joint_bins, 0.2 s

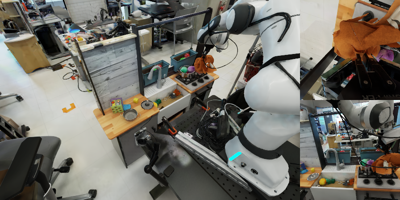R joints -37 58 -2 -72 7 152 -64, 653 -516 209, 28 -20 -94, -32 90 -29, 14. Camera -15 472 781, 60 -40 -70, -56 -83 -1

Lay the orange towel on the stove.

128 138 127 139 127 126 129 0
